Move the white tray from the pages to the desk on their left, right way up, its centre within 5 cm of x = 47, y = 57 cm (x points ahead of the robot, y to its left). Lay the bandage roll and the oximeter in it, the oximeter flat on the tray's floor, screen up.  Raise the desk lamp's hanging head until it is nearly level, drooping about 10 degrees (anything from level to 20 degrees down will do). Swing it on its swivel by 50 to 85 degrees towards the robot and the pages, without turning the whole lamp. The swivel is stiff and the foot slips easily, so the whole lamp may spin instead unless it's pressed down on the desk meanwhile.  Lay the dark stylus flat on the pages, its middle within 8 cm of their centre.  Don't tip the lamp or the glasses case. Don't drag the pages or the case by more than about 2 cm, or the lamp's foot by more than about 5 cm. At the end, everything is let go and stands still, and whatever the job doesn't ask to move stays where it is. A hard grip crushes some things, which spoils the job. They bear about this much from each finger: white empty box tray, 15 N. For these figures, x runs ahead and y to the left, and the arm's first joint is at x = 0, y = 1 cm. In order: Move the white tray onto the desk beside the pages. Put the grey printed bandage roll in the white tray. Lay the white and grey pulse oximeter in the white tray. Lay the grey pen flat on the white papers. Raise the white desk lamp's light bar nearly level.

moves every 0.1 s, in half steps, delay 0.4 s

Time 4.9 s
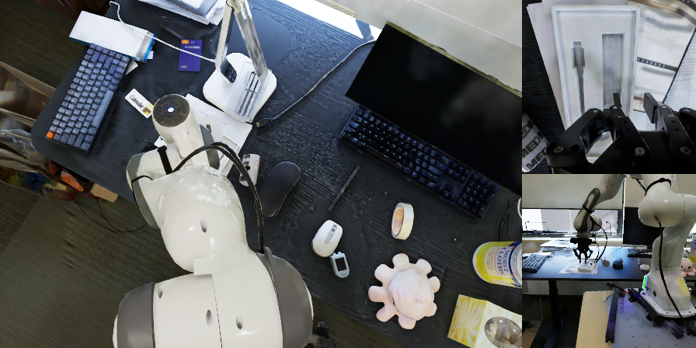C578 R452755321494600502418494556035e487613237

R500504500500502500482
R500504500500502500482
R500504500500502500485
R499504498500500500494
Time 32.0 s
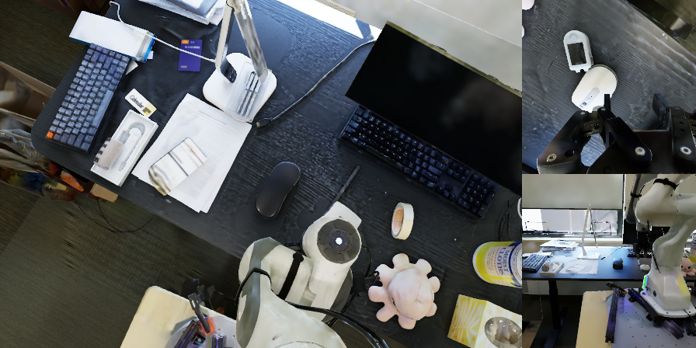C578 R532739257500600499401500487057e499584193

R517494485503494501500
R503496492
R498498492
R498498492
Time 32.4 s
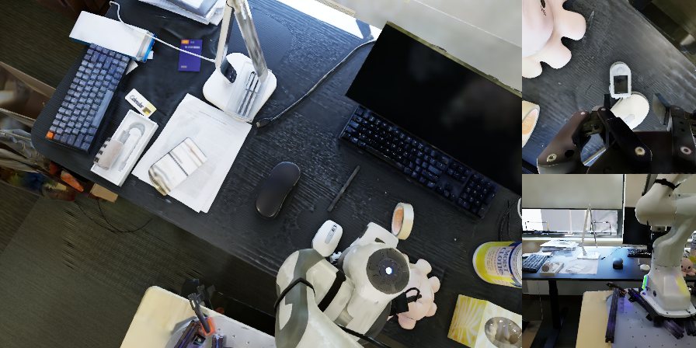C578 R549738247500600499402500480057e502584190

R498498492
R498498492
R498498492
R498498492
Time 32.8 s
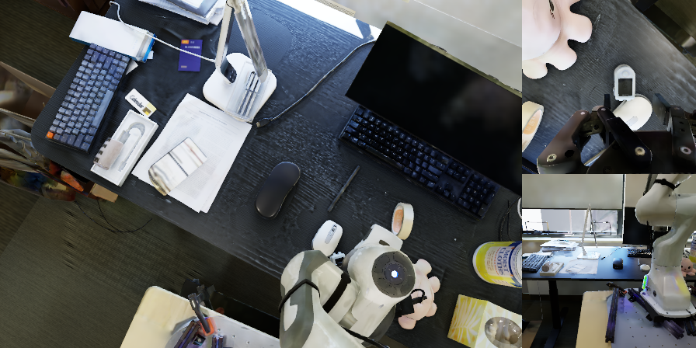C578 R550738246500600499402500478057e502584190

R498498492
R498498492
R498496496
R499496498
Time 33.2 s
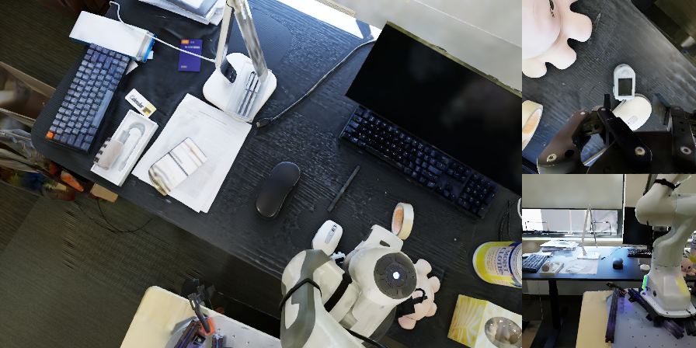C578 R550738246500600500403500478057e502584190

hold
hold
hold
hold
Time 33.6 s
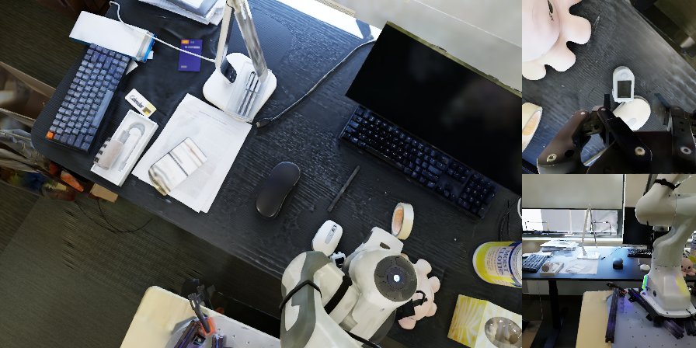C578 R550738245500600500403500478057e502584190

hold
R502526504500498500500
R501550506
R501578506
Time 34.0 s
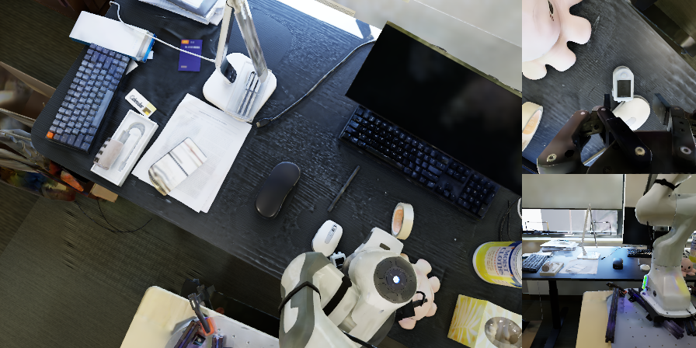C578 R550737245500600500403500478057e502584189

R500602509498496501500
R498600510
R497590513
R501572515
R505558518
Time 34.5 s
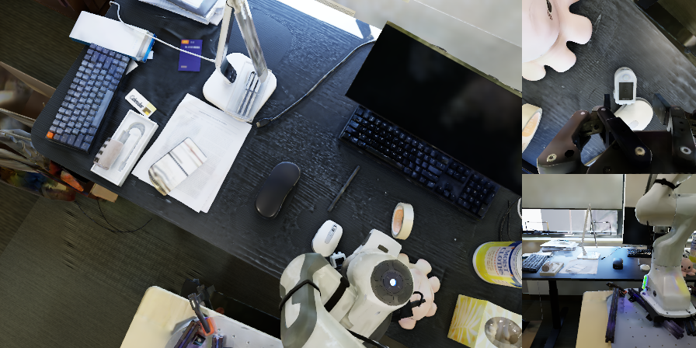C578 R550742245501600502403501477057e504585193

R506548520
R505546518
R505536518
R502528517
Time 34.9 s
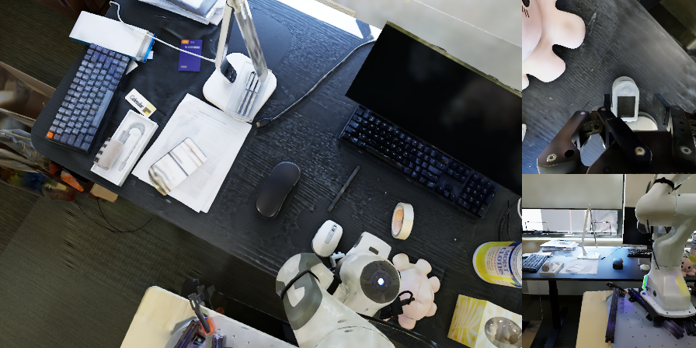C578 R549752244501600501403501476057e511590202

R502522517
R502516517
R502516517499500503460
R501514515499500503460
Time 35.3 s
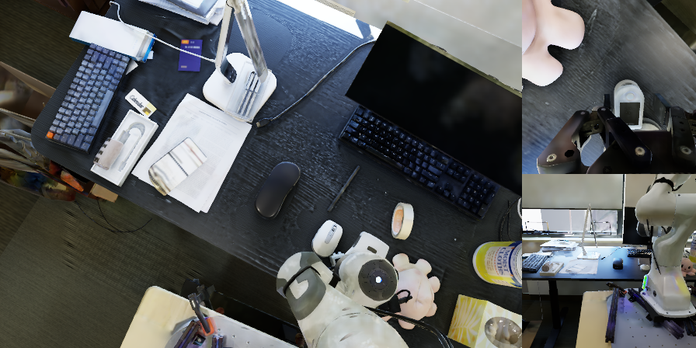C578 R550757244501600501403501476057e514593206

R500514513499500503460
R499512507499500503460
R499508503498500501465
R497508499498500501465
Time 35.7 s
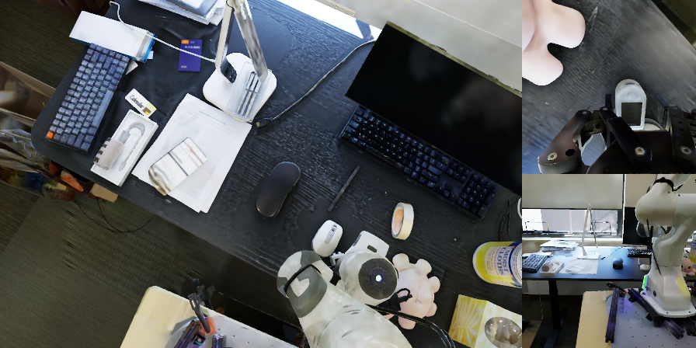C578 R550757245501600501403501476049e515593206

R497508499498500501465
R497508499
R497508499
R497508499
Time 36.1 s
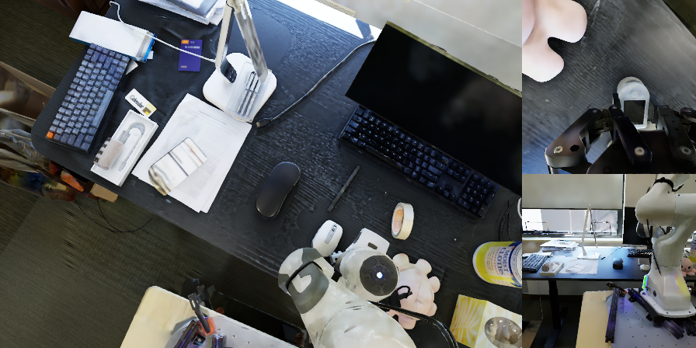C578 R550758246501600501403501476036e516594207

R497508499
R497508499
R497508499
R497508499
R497508499
R497508499
R497508499
R497508499
R497508499
R497508499
R497508499
R497508499
R497508499
R497508499
R496478500
R496446500
R465408520498504501490
R438370537498508501490
R396364560499514498490
R366372571501518497490
R346406573501522497490
R337436568499526498490
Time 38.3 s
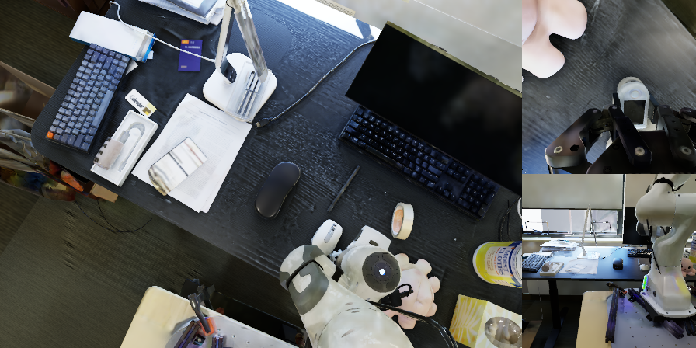C578 R549755248499600500403499477035e513592205

R341462566496526497490
R346476568496526497490
R352482576496526497490
R356486583495528496490
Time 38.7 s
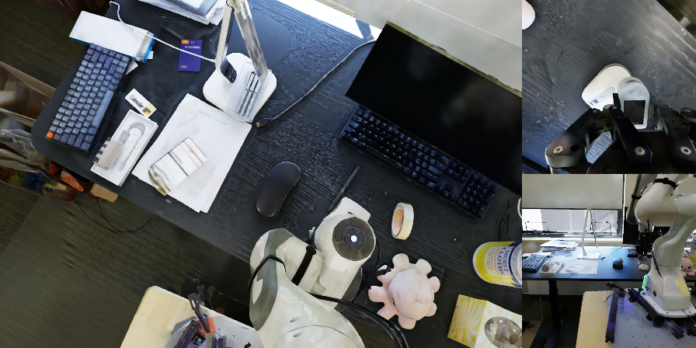C578 R534741261499600501401499483035e501586197

R359492589495528496490
R358496591495528496490
R359498593495526496490
R360498595495526496490
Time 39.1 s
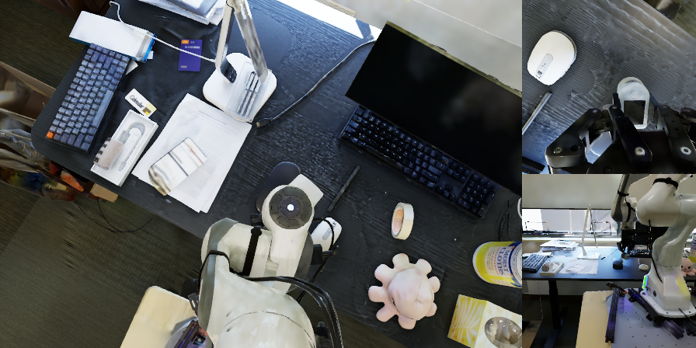C578 R509737274498600502400498494035e494585198

R362498598495526496490
R363498600495526496490
R363498600496526493490
R364498602496526493490
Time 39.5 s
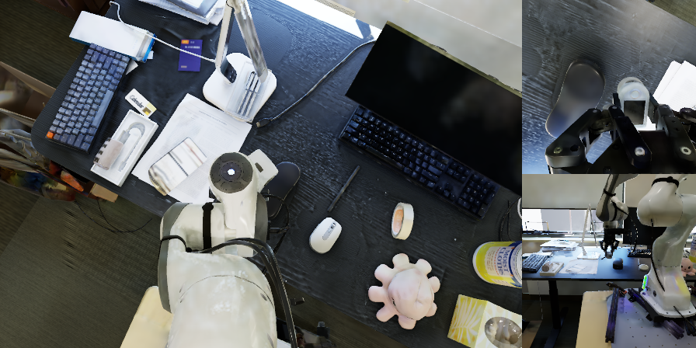C578 R482736290498600502400498508035e490589207

R362498603496528493490
R364498606498528492490
R364498608497526490490
R365498610499526489490
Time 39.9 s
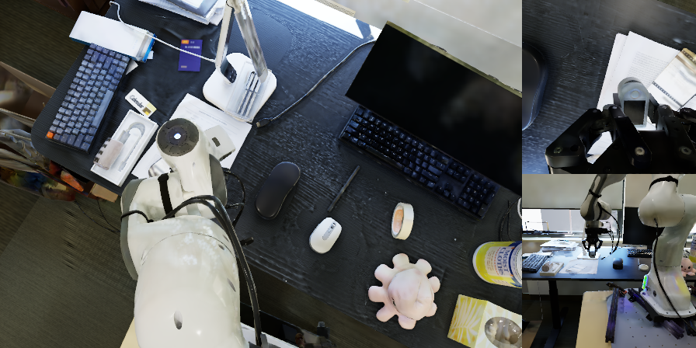C578 R459736304497600501402496520035e485595217

R367500613499528489490
R366502616501530488490
R386520606501526488490
R401536596501520488490
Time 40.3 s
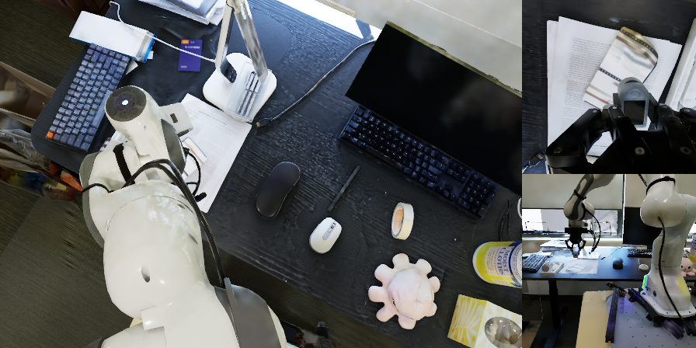C578 R439736316495600500405495530035e479603227

R439552570503512487490
R468558552503508487490
R493548535504506487490
R503534523504504487490
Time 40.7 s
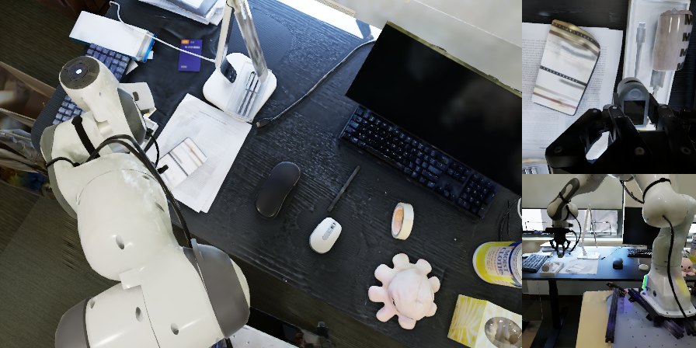C578 R415738331494600499410496543035e469618237

R505518518504502487490
R504508516505502488490
R503496514505502488490
R507494510505502488490
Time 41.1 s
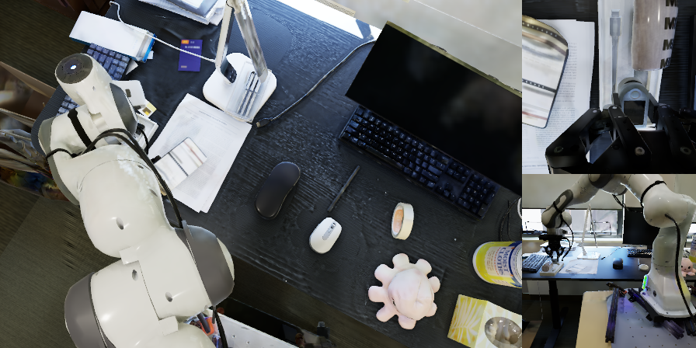C578 R408750337495600498411496546035e463632243

R507494505504502487490
R507494505504502487490
R509494504504502487490
R509492504504502487490
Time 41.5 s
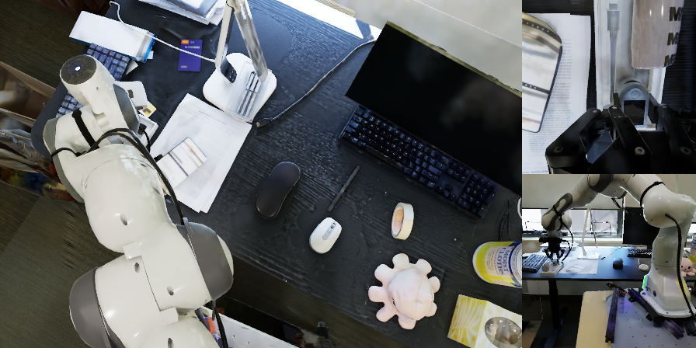C578 R408753338494600498412496547036e463635245

R507492501503500489490
R505492502503500492490
R505492502
R505494502
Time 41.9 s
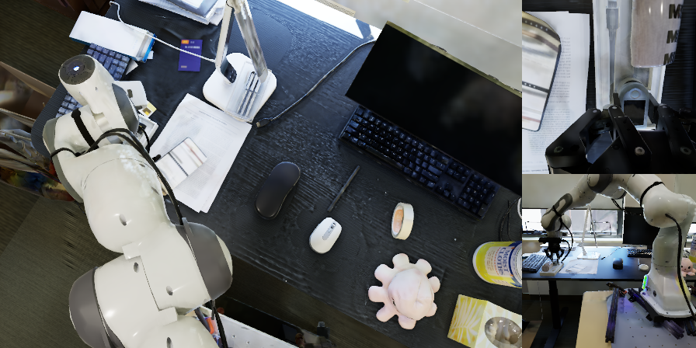C578 R408753339496600499412497547036e462636245

R503494501
R500494500
R497494499
R496494497
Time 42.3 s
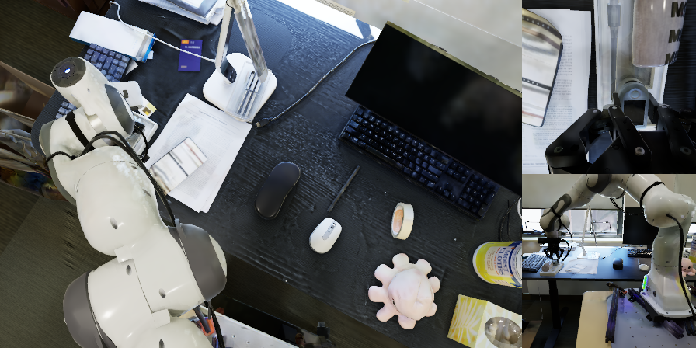C578 R409753339500600500412500547036e461636244

R498494496
R498496496
R498496496
R498496496
R498496496
R498496496
R498496496
R500498496
R501498497
R503500496
R503500496
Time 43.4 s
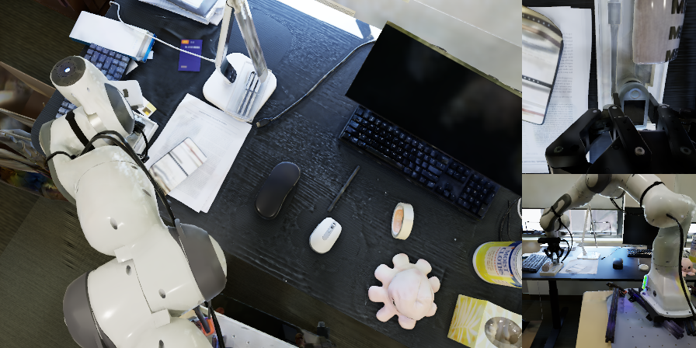C578 R409753339501600500412500547036e461636244

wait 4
R501508497
R499514498
R500512500500500500517
R498510501501500502517
R497508504501500502517
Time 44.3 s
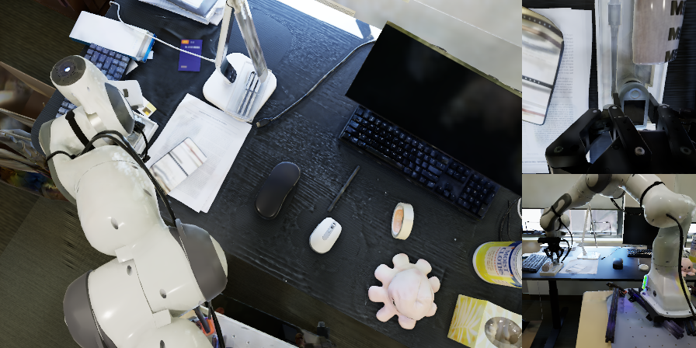C578 R409752339500600500412500547036e461635244

R498506505501500502510
R498506505
R497506506
R496506505
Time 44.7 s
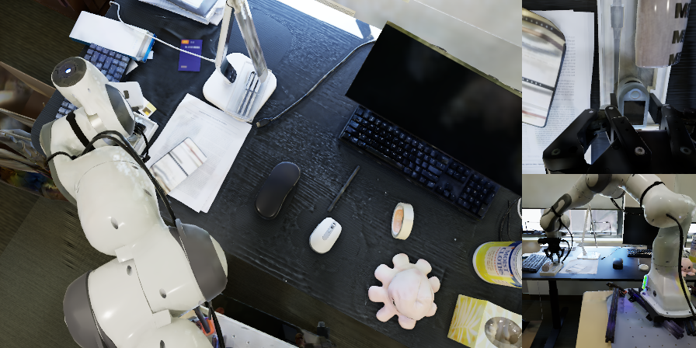C578 R409753338501600499412501547047e461635244

R496506505
R496506505
R496506505
R496506505
R496506505
R497476504
R499444503
R529406494
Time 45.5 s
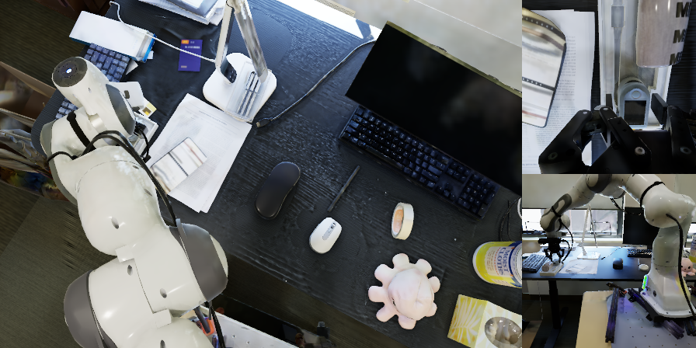C578 R409753338501600499412501547052e461635244

R562376484
R606368461497502499500
R636370441494504497500
R661394424494504497500
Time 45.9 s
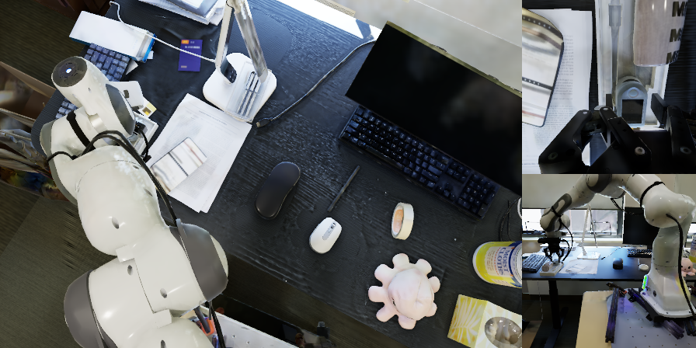C578 R409752339500600500412499547052e462634244

R671416412494504497500
R675446407494504497500
R673466408
R671480412499504498500
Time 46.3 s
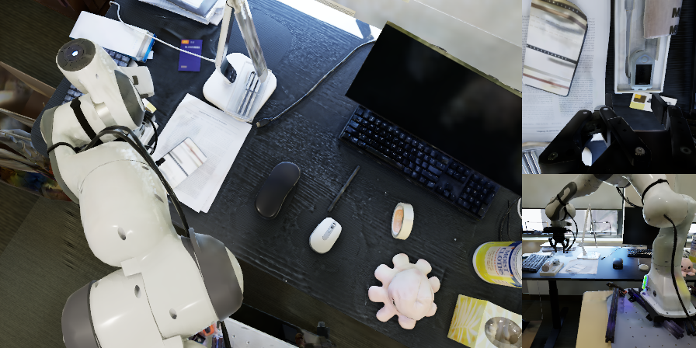C578 R421735341499600503413498549052e468622239

R671486416
R673486420500506500500
R672484423
R671484425502506499482
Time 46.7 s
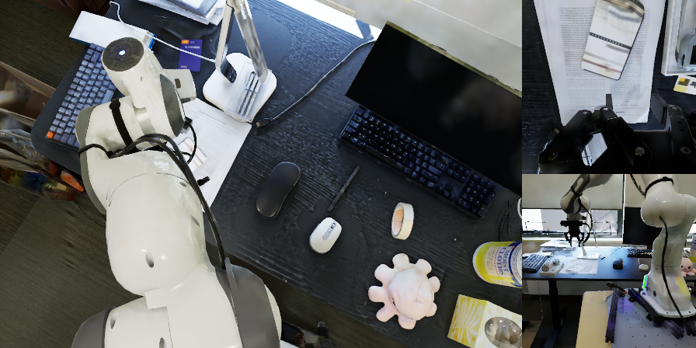C578 R443728334500600500413500550052e478609232

R667484427502506499482
R665484428502504499486
R664484429502504499495
R664484434
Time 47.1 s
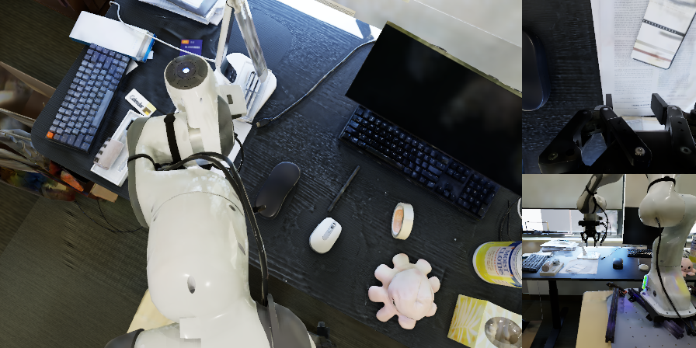C578 R473728324500600499415500552051e487600224

R662484434502504499500
R661488437500506500500
R659492438
R657508442503506501500
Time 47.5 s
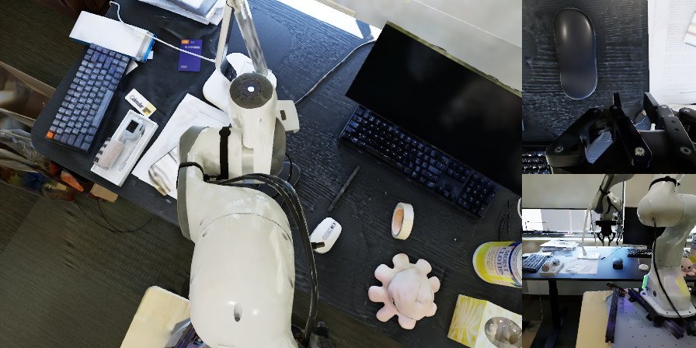C578 R499728316500600499416500554035e494596219

R654522445
R644544448503504501500
R636562454
R610570466500504500500
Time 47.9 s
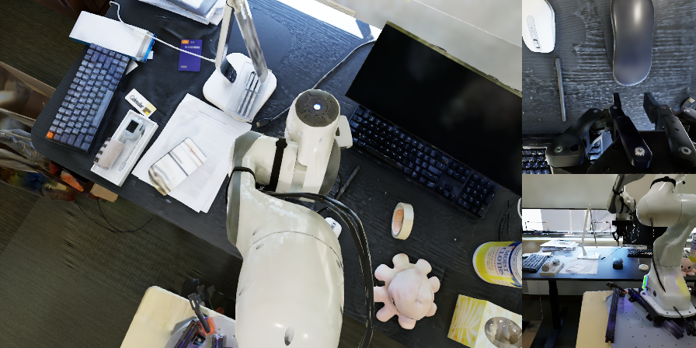C578 R521728309500600499417501556035e500594215

R587568477
R553544493
R529522508
R514504513
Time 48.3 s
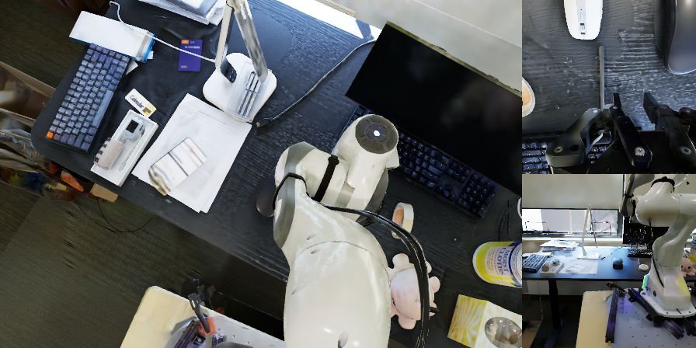C578 R545732301500600500419500558035e507595215

R509496513
R508494512
R507496510
R505498506
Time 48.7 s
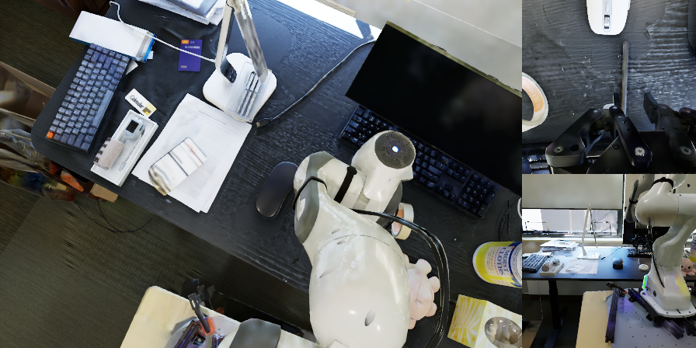C578 R554741297500600500419500559035e512599218

R504500503
hold
hold
hold
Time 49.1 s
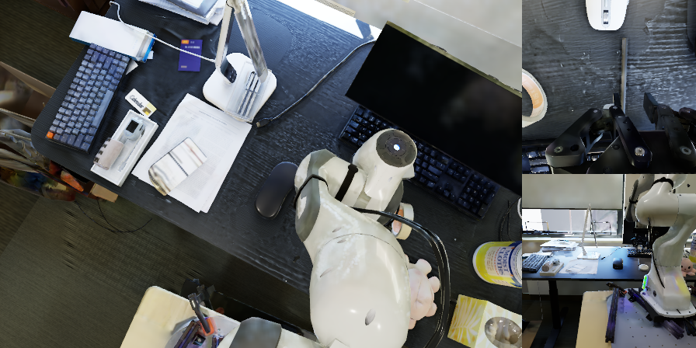C578 R555741298500600501419500559035e512600218

hold
hold
hold
R499522498
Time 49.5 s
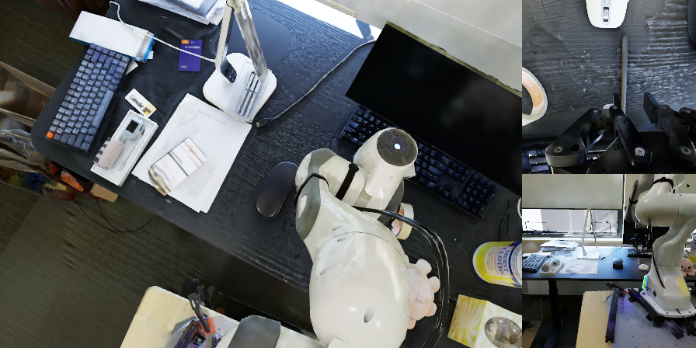C578 R556741299500600501419500559035e512600219

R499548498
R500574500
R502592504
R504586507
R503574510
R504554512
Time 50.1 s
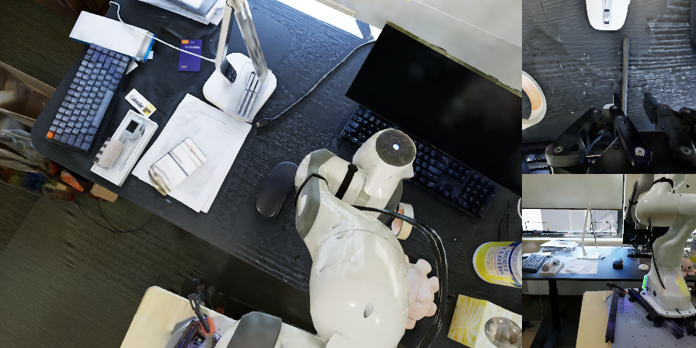C578 R555744298500600499419500559035e513601220

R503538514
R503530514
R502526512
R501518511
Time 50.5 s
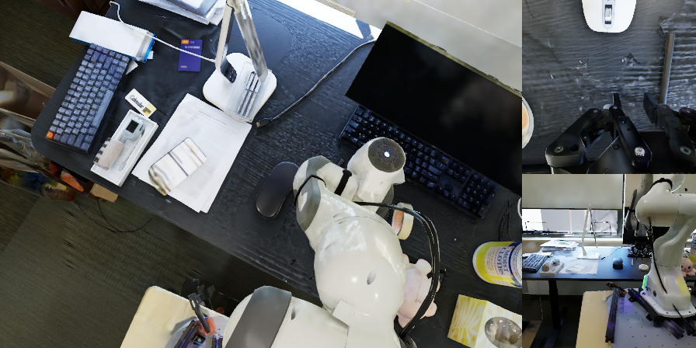C578 R555756297499600498419501559035e516607226

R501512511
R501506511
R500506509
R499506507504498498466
